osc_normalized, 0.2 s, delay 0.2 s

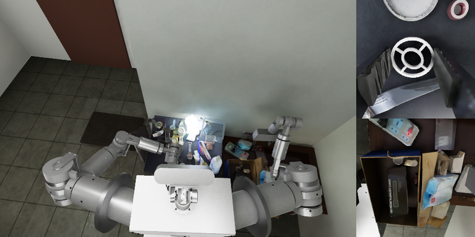R 414 -530 221, -2 -1 -100, -1 -100 1, 96. L 335 44 16, 0 0 -100, -94 35 0, 39. Camera -172 11 1486, 52 2 -86, 3 -100 0

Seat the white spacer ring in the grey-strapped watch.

[0.000, 0.000, 0.000, 0.000, 0.000, 0.000, -1.00, 0.044, -0.089, 0.068, -0.016, 0.004, 0.100, 0.27]
